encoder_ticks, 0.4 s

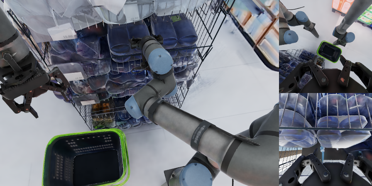R joints -57 -83 -120 -5 60 194, 616 -226 1064, 90 0 -43, 0 100 0, 84. L joints -95 -77 -69 -138 83 -209, 249 120 1182, -24 -10 -97, -41 91 0, 83. Camera -26 -76 1634, 51 -11 -85, -20 -98 0
1396,1099,677,1987,2736,4257,84,966,1172,1265,481,2988,-334,83

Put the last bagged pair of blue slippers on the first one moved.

1500,1295,638,1797,2647,4322,83,966,1172,1265,481,2988,-334,83
